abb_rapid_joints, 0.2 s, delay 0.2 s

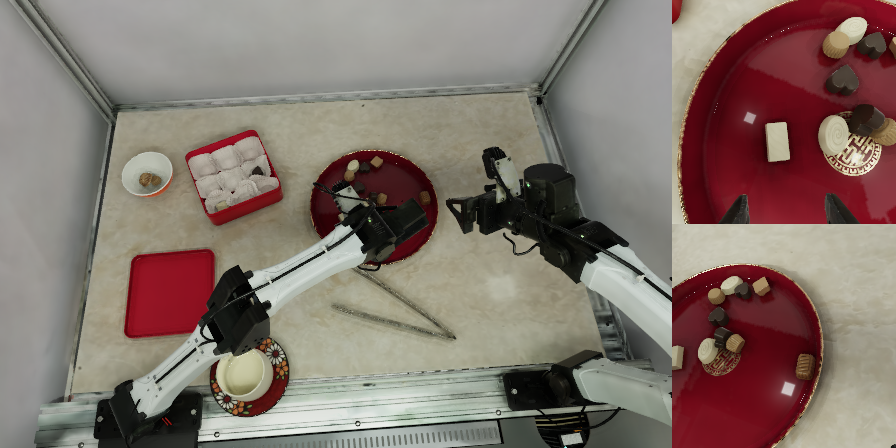R joints 19 74 50 -15 -10 7, 351 -248 183, 66 40 -63, 36 -91 -20, 90. L joints -60 151 142 -69 -35 -82, 356 -24 74, 58 14 -80, 39 -91 12, 40. Camera -10 37 927, 40 -2 -92, -6 -100 0
T_ROB_R: MoveAbsJ [18.8,74.2,49.6,-15.3,-9.6,7.2], vmax, fine, tool0;
T_ROB_R: g_MoveTo 90.2;
T_ROB_L: MoveAbsJ [-60.5,150.9,142.0,-69.3,-35.0,-82.0], vmax, fine, tool0;
T_ROB_L: g_MoveTo 40.1;

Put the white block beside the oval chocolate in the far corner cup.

T_ROB_L: MoveAbsJ [-60.4,151.6,142.2,-70.1,-37.3,-83.0], vmax, fine, tool0;
T_ROB_L: g_MoveTo 38.8;
